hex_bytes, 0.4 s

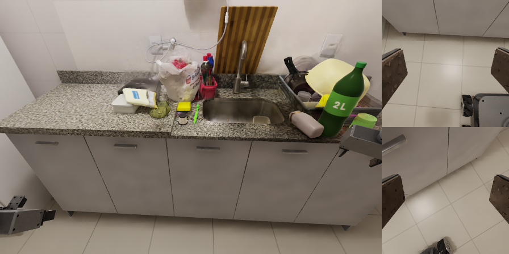R 570 454 451, 28 86 42, 83 0 -56, 78. L -460 520 286, -4 83 56, 100 3 3, 78. Base. Camera 716, 0 58 82, 100 1 0

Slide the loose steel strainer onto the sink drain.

8008008008008008000008008008008008008000008F8811878
